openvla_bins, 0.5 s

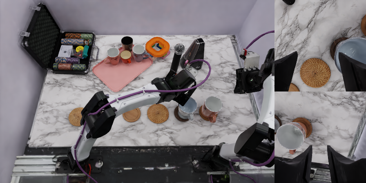R 438 -9 867, -11 2 99, 98 -16 11, 30. L 180 2 944, 40 -16 90, 77 59 -24, 83. Camera 947, 0 -49 -87

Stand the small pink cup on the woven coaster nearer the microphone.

128 128 128 128 128 128 92 84 95 151 129 133 134 254
